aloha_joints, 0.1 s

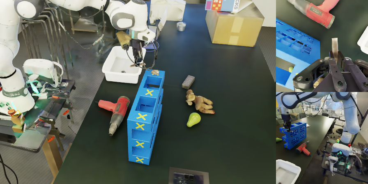R joints 9 24 10 -95 -4 118 -3, 627 212 320, -2 2 -100, -40 91 3, 16. Camera 804 -922 1062, -12 76 -64, 99 15 0
[0.165, 0.416, 0.178, -1.661, -0.063, 2.057, -0.061, 0.18]

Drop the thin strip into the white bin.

[0.214, 0.397, 0.186, -1.721, -0.089, 2.111, 0.022, 0.01]
